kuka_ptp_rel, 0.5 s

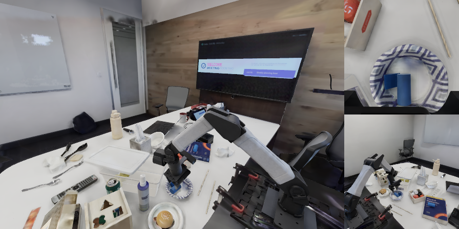R joints 18 144 95 -44 25 115, 437 107 65, 10 -41 -91, -99 8 -14, 46. Camera 87 534 648, 62 -71 -34, -75 -66 3

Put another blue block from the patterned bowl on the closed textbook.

PTP_REL {A1 -1.08, A2 3.37, A3 0.15, A4 3.72, A5 -0.01, A6 -1.41}
GRIP(46.2)
